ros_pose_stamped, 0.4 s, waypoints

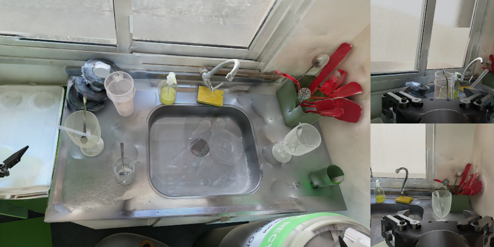R 303 -453 273, 89 37 -27, 38 -92 1, 103. L 286 420 239, 93 -35 -12, -33 -93 13, 103. Camera 142 59 863, 45 -4 -89, 26 -95 18
right_pose: {position: {x: 0.3034, y: -0.4530, z: 0.2727}, orientation: {x: -0.781, y: -0.158, z: -0.593, w: 0.116}}
right_gripper: {position: 0.1032}
left_pose: {position: {x: 0.2863, y: 0.4197, z: 0.2393}, orientation: {x: 0.742, y: -0.086, z: 0.645, w: 0.161}}
left_gripper: {position: 0.1032}

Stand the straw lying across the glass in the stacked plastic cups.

left_pose: {position: {x: 0.2931, y: 0.3696, z: 0.2500}, orientation: {x: 0.668, y: -0.041, z: 0.713, w: 0.210}}
